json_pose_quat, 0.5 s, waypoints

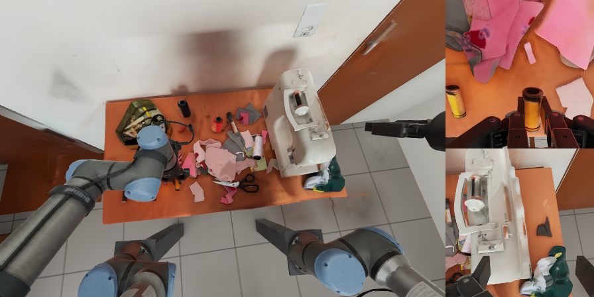R 376 -412 421, 46 0 -89, -1 -100 -1, 88. L 306 172 63, -29 -1 -96, 5 -100 0, 18. Camera 223 1 806, 28 -4 -96, -5 -100 2
{"right": {"position": [0.376, -0.412, 0.421], "rotation": [0.004, -0.971, 0.008, -0.239], "gripper": 0.088}, "left": {"position": [0.306, 0.172, 0.063], "rotation": [0.003, 0.989, 0.023, -0.146], "gripper": 0.018}}

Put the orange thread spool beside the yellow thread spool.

{"left": {"position": [0.272, 0.219, 0.054], "rotation": [0.002, 0.988, 0.000, -0.153], "gripper": 0.000}}
